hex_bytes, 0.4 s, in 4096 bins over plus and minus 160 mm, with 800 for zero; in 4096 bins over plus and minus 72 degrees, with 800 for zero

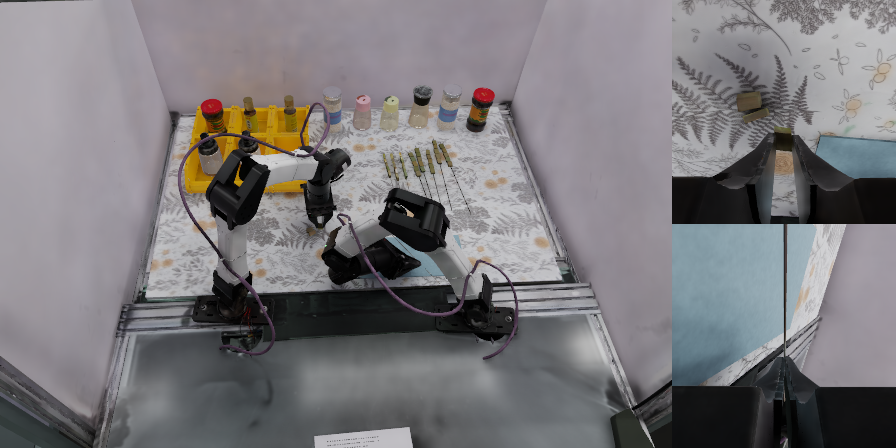R 205 1108 722, 75 43 50, 35 -90 26, 1. L -46 1108 853, -5 97 23, 99 1 16, 13. Camera 1155, 0 79 61, 100 0 0

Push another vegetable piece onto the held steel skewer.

800800800800800800FFF9469BB8336D77EECB4E1A
